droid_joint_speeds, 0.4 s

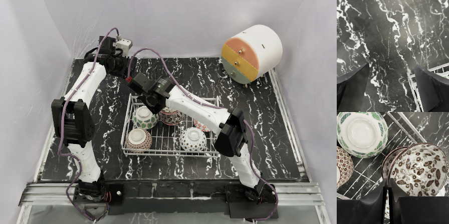R joints 57 123 125 -68 20 9, 304 66 183, 51 14 -85, 62 -74 25, 3. L joints -8 110 101 -40 9 11, 489 219 183, 62 -25 -74, -37 -93 0, 72. Camera -194 8 960, 52 2 -85, 0 -100 -2

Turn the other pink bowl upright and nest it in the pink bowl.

[0.00, -0.01, -0.02, 0.02, 0.01, 0.00, 1.00, 0.00, 0.01, 0.01, 0.00, -0.01, 0.00, 0.17]
